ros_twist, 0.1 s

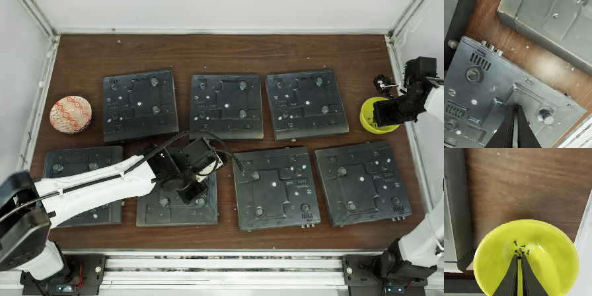R 412 -446 39, 23 5 -97, 17 -99 -1, 4. L 212 75 51, 13 -20 -97, -84 -54 0, 4. Camera -1 6 861, 36 0 -93, 0 -100 0

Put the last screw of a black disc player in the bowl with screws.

right_twist: {linear: {x: 0.000, y: 0.000, z: 0.000}, angular: {x: 0.00, y: 0.00, z: 0.00}}
right_gripper: {position: 0.000}
left_twist: {linear: {x: 0.000, y: 0.000, z: 0.000}, angular: {x: 0.00, y: 0.00, z: 0.00}}
left_gripper: {position: 0.000}
